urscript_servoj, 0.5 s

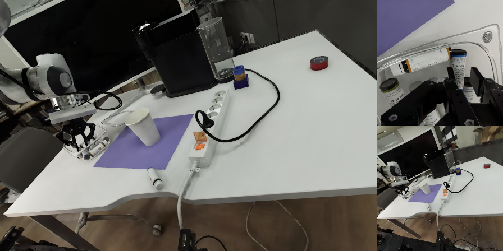R joints -10 46 34 -111 -11 139 -24, 497 266 43, -28 20 -94, -71 62 34, 28. Camera 48 -428 376, 75 39 -53, 20 -90 -38
servoj([-0.1815, 0.8027, 0.5908, -1.9368, -0.1854, 2.4285, -0.4120])
rq_move(174)

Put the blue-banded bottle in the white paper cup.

servoj([-0.1783, 0.8129, 0.5875, -1.9323, -0.1973, 2.4350, -0.4061])
